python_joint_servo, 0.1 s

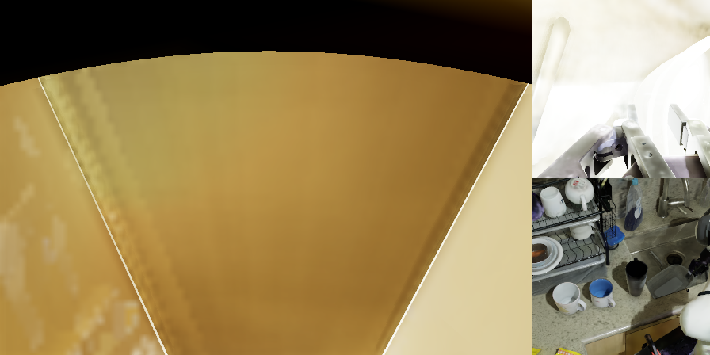R joints -44 68 -10 -80 38 105 -68, 396 -339 33, 1 70 -71, 14 70 70, 34. Camera 531 805 1510, -12 -76 -64, -99 15 0
arm.servo_j([-0.767, 1.181, -0.172, -1.402, 0.663, 1.832, -1.178])
arm.gripper.move(0.034)

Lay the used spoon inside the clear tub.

arm.servo_j([-0.769, 1.175, -0.174, -1.405, 0.663, 1.830, -1.182])
arm.gripper.move(0.035)
